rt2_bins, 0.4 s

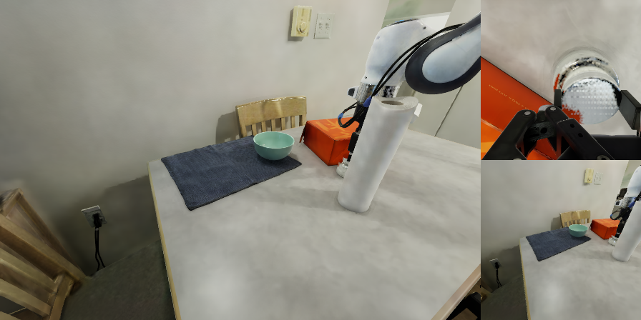R 556 37 70, 0 1 -100, -32 95 1, 62. Camera 257 599 373, 77 -39 -51, -47 -88 -2

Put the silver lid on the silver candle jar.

0 124 126 123 139 100 138 192
